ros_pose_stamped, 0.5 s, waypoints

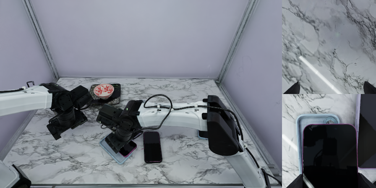R 197 77 60, 27 21 -94, 72 -69 5, 71. L 238 298 90, 23 25 -94, 72 -69 0, 89. Camera -180 -1 645, 76 -1 -65, 0 -100 1
right_pose: {position: {x: 0.1971, y: 0.0773, z: 0.0601}, orientation: {x: -0.905, y: -0.389, z: -0.167, w: 0.046}}
right_gripper: {position: 0.0714}
left_pose: {position: {x: 0.2380, y: 0.2979, z: 0.0896}, orientation: {x: -0.907, y: -0.384, z: -0.159, w: 0.070}}
left_gripper: {position: 0.0891}

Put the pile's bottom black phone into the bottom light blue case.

right_pose: {position: {x: 0.1922, y: 0.0957, z: 0.0524}, orientation: {x: -0.904, y: -0.390, z: -0.168, w: 0.052}}
right_gripper: {position: 0.0606}
left_pose: {position: {x: 0.2381, y: 0.2981, z: 0.0896}, orientation: {x: -0.907, y: -0.384, z: -0.159, w: 0.070}}
left_gripper: {position: 0.0895}
